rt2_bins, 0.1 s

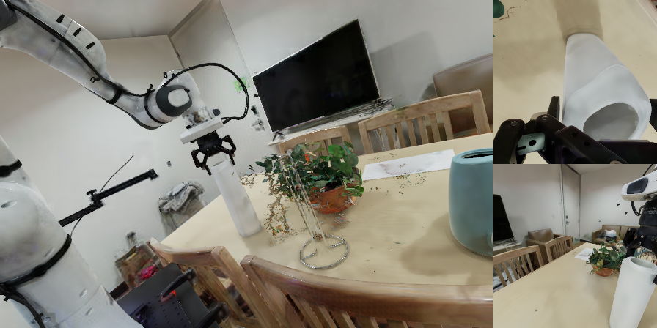R 477 203 254, 4 6 -100, -85 53 0, 83. Camera 161 -553 418, 47 86 -21, 76 -51 -40

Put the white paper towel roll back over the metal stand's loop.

0 128 128 128 128 128 128 1
